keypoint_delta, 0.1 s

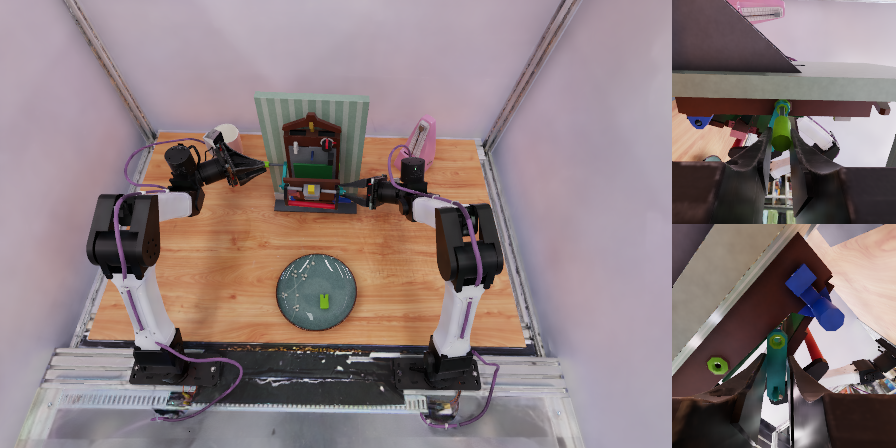R 43 770 555, -88 31 34, -3 69 -72, 17. L -180 716 590, 88 1 47, 1 -100 1, 16. Camera 917, 2 86 50, 100 -2 0

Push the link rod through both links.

R499498496506486511507470546 L500500500500516500500484500
